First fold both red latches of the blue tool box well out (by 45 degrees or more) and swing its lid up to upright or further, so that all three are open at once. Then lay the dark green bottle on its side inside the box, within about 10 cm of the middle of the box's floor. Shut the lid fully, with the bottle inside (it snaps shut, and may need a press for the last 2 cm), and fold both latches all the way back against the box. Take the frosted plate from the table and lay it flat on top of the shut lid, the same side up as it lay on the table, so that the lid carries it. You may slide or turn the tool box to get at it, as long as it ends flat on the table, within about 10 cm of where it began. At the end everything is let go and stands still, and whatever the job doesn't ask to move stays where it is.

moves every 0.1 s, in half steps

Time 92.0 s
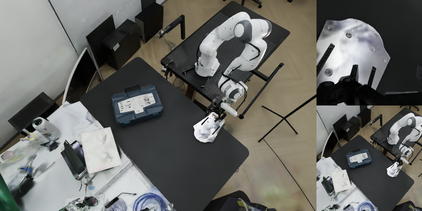C563 R601852402443567453418452532084e634703473

R636484604509442537500
R633496590509442545500
R626520563513448559500
R617542539515456568500
R593576509525476577500
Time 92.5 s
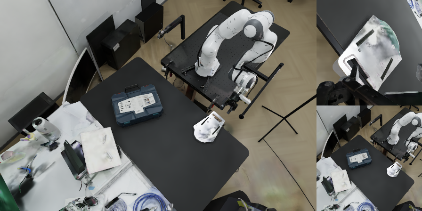C563 R630854415445555437429430502084e646706483

R574604484530492582500
R540616474537510574500
R513620473540520568500
R490602481536524552500
R479582488534524540500
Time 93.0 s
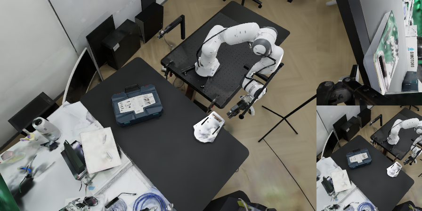C563 R638871412424541450459409489084e663730476

R478550494523518526500
R484524499518510517500
R489504506511506512500
R492494512508504511500
R490492514508504509500
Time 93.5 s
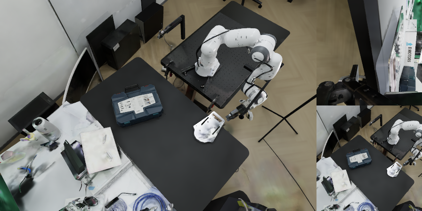C563 R637876410419539456464408485084e664738471

R490492514508502509500
R490494510505502507500
R493496507503502506500
R495498505
hold
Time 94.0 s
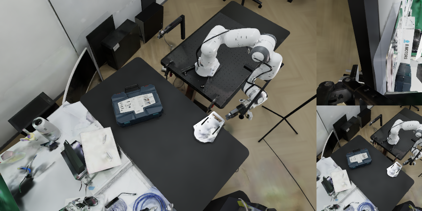C563 R636875411417538458467407483084e664738472

hold
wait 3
R485508487500488500500
R466516474500478500500
R450520465500480500500
R440522465497486496500
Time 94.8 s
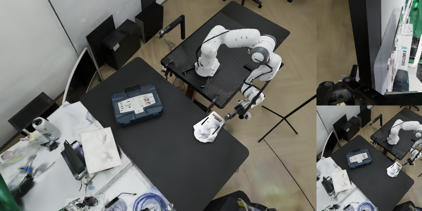C563 R632877408419536453470407480084e664739471

R450518471497492494500
R463514479498496492500
R477512488498498492500
R487508494498498492500
R491508496498498492500
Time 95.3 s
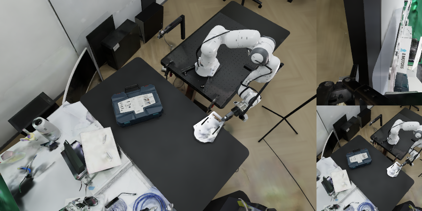C563 R627878405419535452472406480084e664741470

R491508498498498492500
R491508498498498492460
R491508498498498492460
R491506498498498492460
R491502498499498494460
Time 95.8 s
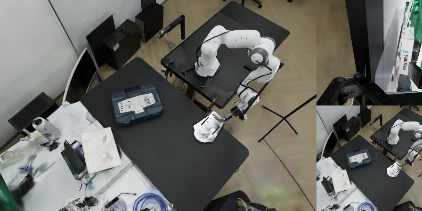C563 R627879405421536451469407480059e664741469

R496498499499500496460
R500496500500500498460
R504494501500500500460
R505494503502500500462
R505496503502500500462
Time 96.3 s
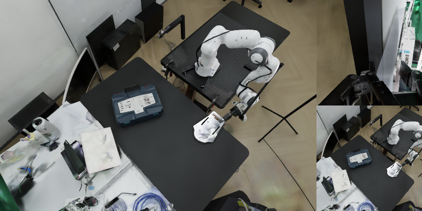C563 R626879405421537451469407481037e663741469

R505498503502500500462
R505500503
R505502503
R503502504
R503502504
R502488502497500507490
R502476502492500514490
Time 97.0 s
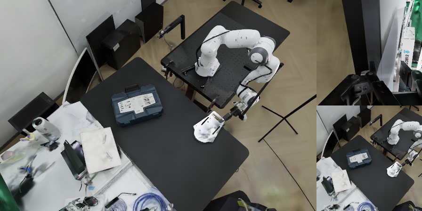C563 R626878405421536451469407481036e663740469

R502450502486500525490
R502430502480500534490
R500410498475502539467
R497400494473502542470
R475406474474506534475
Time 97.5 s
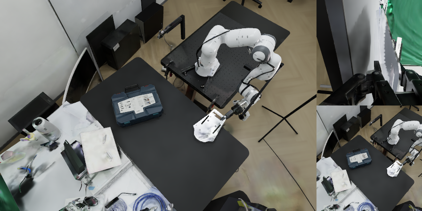C563 R626865405417516447486401492023e665740473

R450408453472512526477
R413414431469520520477
R387416420465526519477
R364426426465530517490
R353438435465534517490
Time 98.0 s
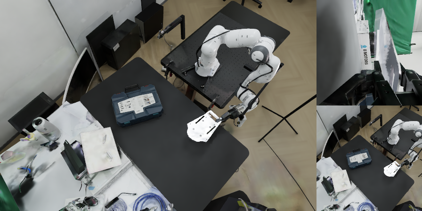C563 R609851394410501456495400507023e663740469

R346448452469534518490
R347456464471536518490
R346460483477538519490
R346464495483542518490
R349466509489544516490
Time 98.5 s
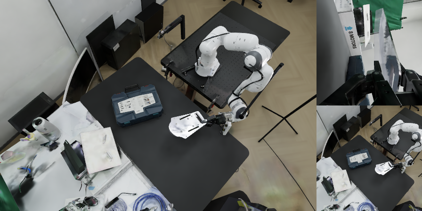C563 R578845390403493478504401517023e653742457

R348466517496548513490
R349466521502550512490
R351466520508552509490
R350468517511554506490
R350472513513554506490
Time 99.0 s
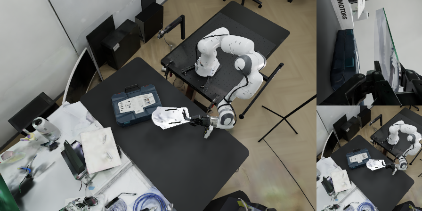C563 R548842396401493508508401511023e639743445

R349478507513552504490
R346484503511550502490
R347492501509548502490
R347498501509548502490
R351506506506546501490
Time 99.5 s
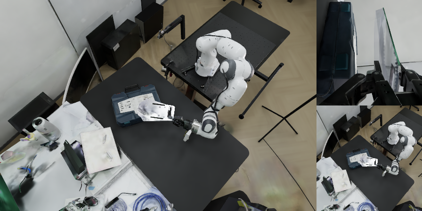C563 R518841399407497537504400503023e618747436

R351512510506544501490
R357520517504542499490
R362526523504540497490
R382532523504536497490
R400534521503532495490
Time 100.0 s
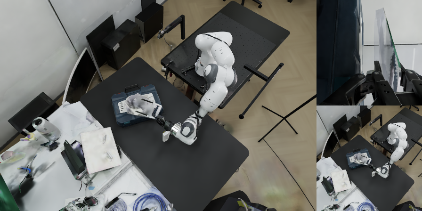C563 R492845405418503557498400503023e597755432

R435532512504524499490
R462528503504516501490
R491518494505510503490
R506510489507506505490
R514502487507506505490
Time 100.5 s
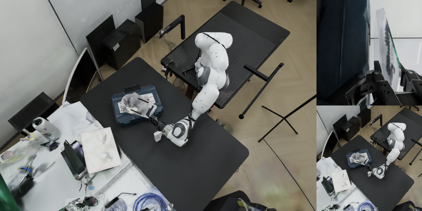C563 R481850408424507564495400504023e588763432

R514498489505504505490
R511496494505504505490
R511496496505504505490
R509496494505504505490
R507498493
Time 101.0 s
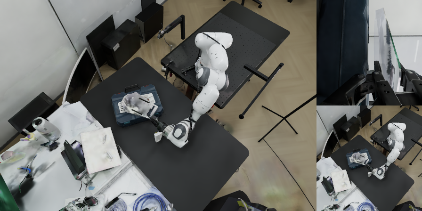C563 R483850408425504566496400503023e588765432

R503498493
R499498496
R498496498
R498494500
R496494503
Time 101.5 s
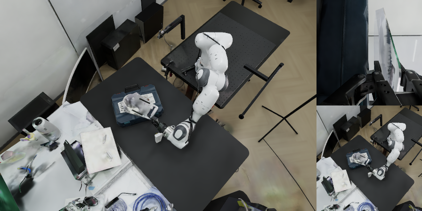C563 R483851407425503566497400502023e588768432

R496496503
R498496502
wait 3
R500510502
R500520502
R500526502
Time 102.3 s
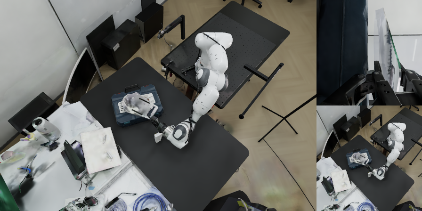C563 R483851407425503566498400502023e588768432

R500530500
R499530496
R499528494
R498522492
R497520493
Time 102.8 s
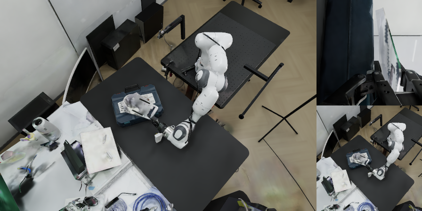C563 R483853408425502566498400501023e588770432

R497516494498500498536
R497512494498500498536
R497512496498500498536
R497512496498500498528
R495512497498500498520
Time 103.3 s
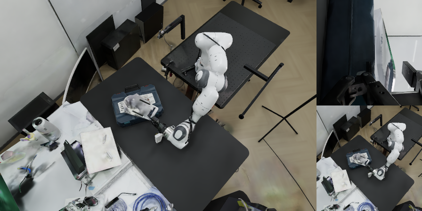C563 R483854407425503566498400501047e588771432

R496512499498500498511
R498510500
R500508500
R502504500
hold
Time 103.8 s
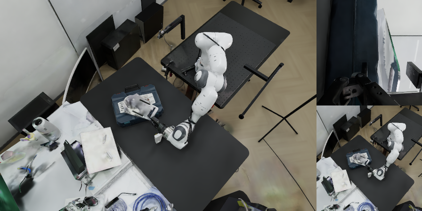C563 R483855407425504566497400502059e587772433

hold
hold
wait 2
R510498490500500502525
R523498479500500502525
R543494461500500502523
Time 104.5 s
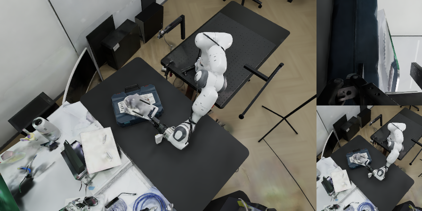C563 R484855406425504566496400503074e587772433

R561492447500500502514e508520500
R568484442502500502505e512520500
R570478440
R545482459
R524490477
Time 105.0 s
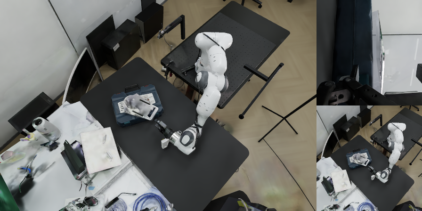C563 R495852396425505566497400504083e589773432

R509498492
hold
hold
hold
hold
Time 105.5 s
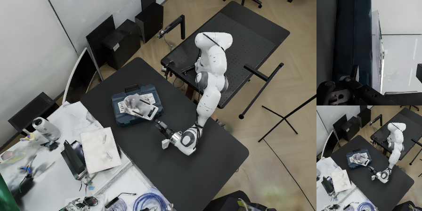C563 R496853396425504566497400503083e589774433

hold
R500496498
R500496498
R500496500
hold
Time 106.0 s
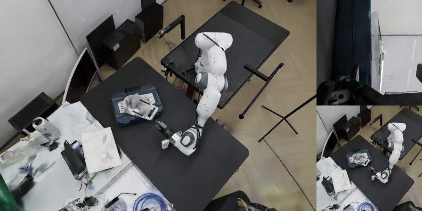C563 R496853396425503566497400502083e589775433

hold
R504500501
R504500501
R503500504
R501500504
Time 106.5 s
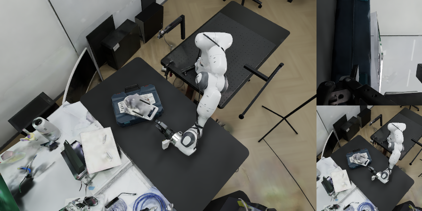C563 R496852395425503566497400502083e589775433

R501500504
R501500504
R501502504
hold
hold
hold
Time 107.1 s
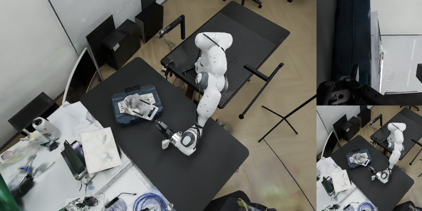C563 R496852396425503566497400502083e589775433

hold
hold
hold
hold
hold
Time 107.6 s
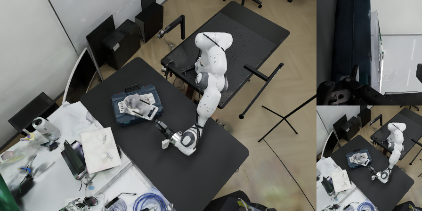C563 R496852396425503566497400502083e589775433

hold
hold
hold
hold
hold
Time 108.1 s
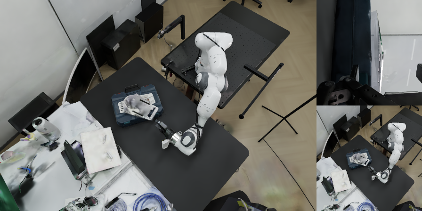C563 R496852396425503566497400502083e589775433

done
